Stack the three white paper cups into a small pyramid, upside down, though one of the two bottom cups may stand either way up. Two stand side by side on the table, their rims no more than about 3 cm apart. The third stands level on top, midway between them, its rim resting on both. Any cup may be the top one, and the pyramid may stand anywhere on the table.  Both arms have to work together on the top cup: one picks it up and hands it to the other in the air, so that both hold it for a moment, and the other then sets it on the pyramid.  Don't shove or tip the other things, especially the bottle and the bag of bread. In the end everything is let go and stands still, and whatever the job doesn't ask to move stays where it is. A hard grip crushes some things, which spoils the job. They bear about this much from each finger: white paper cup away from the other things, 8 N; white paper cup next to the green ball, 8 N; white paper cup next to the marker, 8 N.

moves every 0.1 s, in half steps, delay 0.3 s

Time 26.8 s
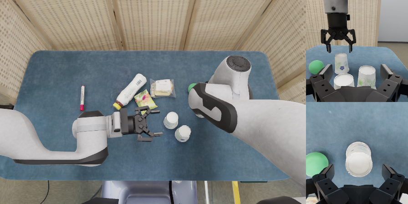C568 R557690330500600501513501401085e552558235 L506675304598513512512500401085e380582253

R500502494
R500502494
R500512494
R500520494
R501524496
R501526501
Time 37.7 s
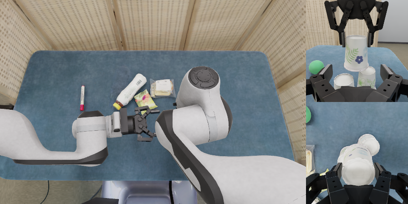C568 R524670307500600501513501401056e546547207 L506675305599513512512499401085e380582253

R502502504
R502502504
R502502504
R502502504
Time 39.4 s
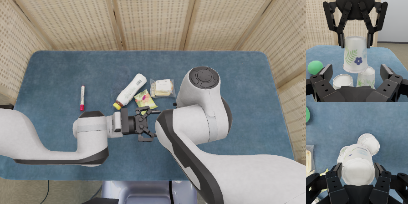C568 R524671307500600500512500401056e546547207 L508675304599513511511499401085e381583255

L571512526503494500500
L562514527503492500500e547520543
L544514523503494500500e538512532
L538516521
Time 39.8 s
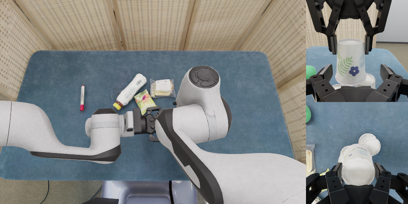C568 R524670308500600500513501401056e546547208 L519675304599513509509499400085e385587260

L534516522
L534514522500494500500
L531514520500494500500
L529514518501494501500
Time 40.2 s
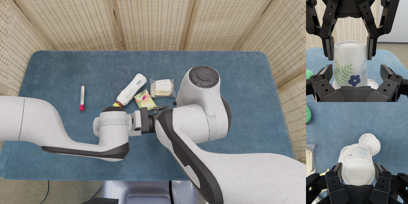C568 R524670308500600500513501401056e546547208 L525676305599513509510500400085e389589265

L529514518501494501500
L528514517501494501500
L528512517
L526512519
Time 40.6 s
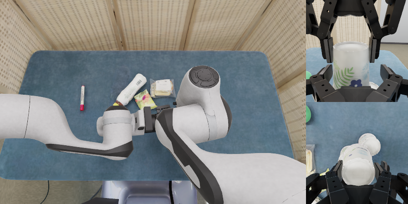C568 R524670308500600500513501401056e546547208 L528676306599513510510499400085e391590266

L522512517
L516512518
L515512516
L512512516
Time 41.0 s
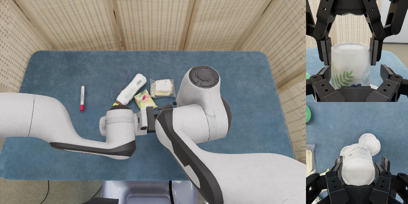C568 R524670308500600500513501401056e546547208 L530676306599513510510499401085e392591268

L511510515
L511510515
L511508512
L509506508
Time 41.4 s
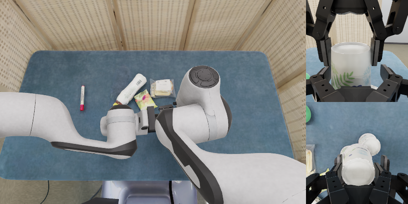C568 R524670308500600500513501401056e546547208 L531677307599513510511499401085e393592268

L506502505
hold
L499498501
L497496500
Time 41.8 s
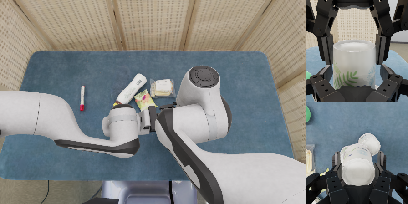C568 R524670308500600500513500401056e546547208 L532678308598513512512500401085e395592269

L496496499
L496496499
L496496499
L496496499
L496496499
L496496499
L497496497
L497498497
L498498496
L500498494
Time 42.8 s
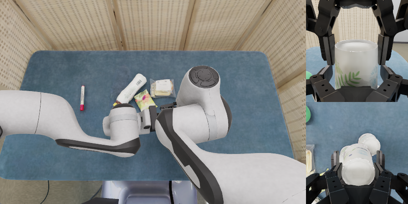C568 R524670308500600500513500401056e546547208 L532678309598513512513500401085e395592269

L500500494
L500500494
L500500494
hold
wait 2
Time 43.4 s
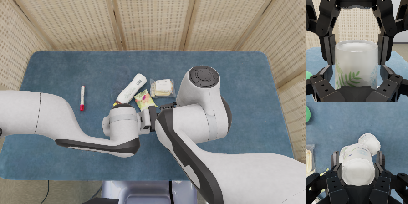C568 R524670308500600500513500401056e546547208 L532678308598513512513500401085e395592269

hold
hold
L500498500500500500479
L500498500500500500479
L500498500500500500481
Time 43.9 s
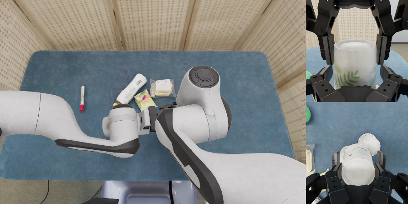C568 R524670308500600500513500401056e546547208 L532678308598513512512500401085e394592269

hold
hold
hold
hold
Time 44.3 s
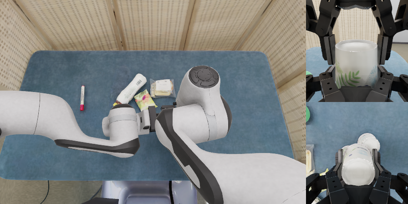C568 R524671307500600500513500401056e546547208 L532678308598513512513500401064e394592269

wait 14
R501500501500500500529
R501500501500500500529
R501500501500500500528
R501500499500500500515 L499504504
L496506507
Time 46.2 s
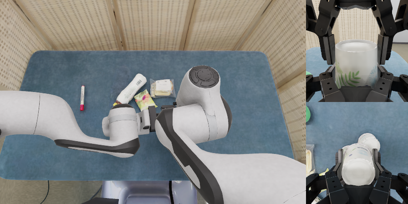C568 R524670308500600500513500401070e546547208 L532677308598513512512500401064e394592269

L495506509
L495506509
L495506509
L496504507
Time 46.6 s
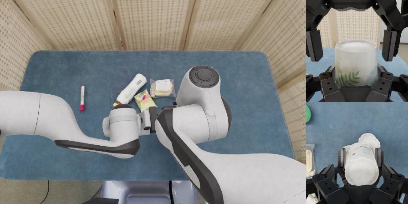C568 R524670308500600500513500401085e546547208 L533677307599512512512500401064e394592269

L499504507
L500502506
L502500504
R501480499
R501460499
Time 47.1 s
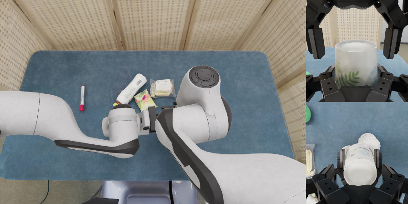C568 R524670308500600500513500401085e546547207 L532678308598513512512500401064e394592269

R508432500 L501514499
R514410499 L500528497
R514416502 L501530496
R529428504 L504530496
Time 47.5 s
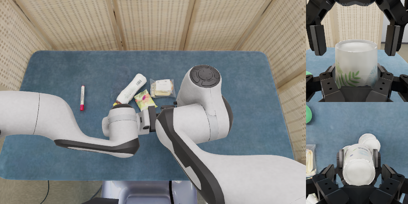C568 R524668308500600501513501401085e546547206 L532678308598513513513500401064e394592269

R538446505 L508526497
R544460505 L513522498
R543468506 L513518498
R527478506 L513512498503502494500
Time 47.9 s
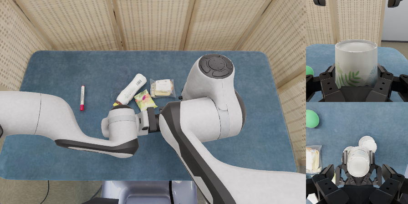C568 R528656308500600502513502401085e547546199 L530682308598515513513499401064e395593270

R522480506 L511508499503502494500
R517482505 L510504498503502494500
R516482503 L510502498504502496500
R519482503 L510500498504502496500
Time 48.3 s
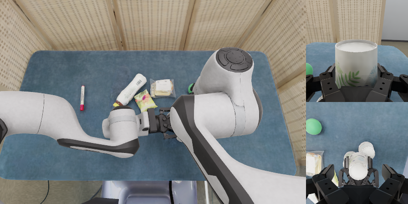C568 R534653309500600502513502401085e548546197 L530684308598515513513499401064e395594271

R519482503 L510500498504502496500
R519484503 L510500498
R517484502 L507502498
R511486502 L504502498
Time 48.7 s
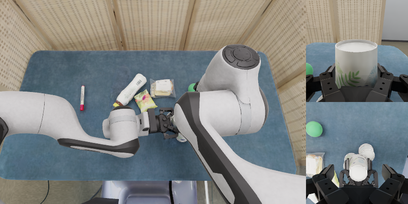C568 R537651309499600502513502401085e549546197 L531684308598514513513500401064e395595271

R507488501
R503490503
R501492501
R501492501
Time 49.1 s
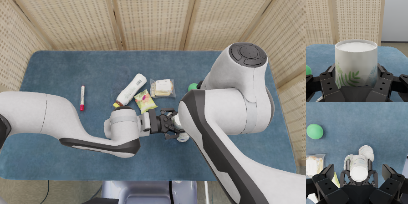C568 R539650309499600502513502401085e549546196 L532685308598513513513500401064e395597272

R501492501
R500496503
hold
hold
